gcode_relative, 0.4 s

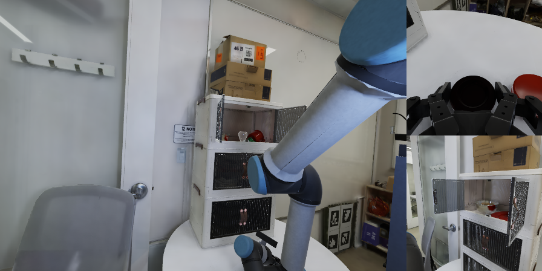R 515 -161 31, 20 -81 -55, -97 -25 1, 63. Camera -68 461 628, 94 -35 -3, -35 -94 6

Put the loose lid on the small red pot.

G91 G1 X-14.9 Y-3.8 Z16.6 A0.0 B0.0 C0.0 S22.9
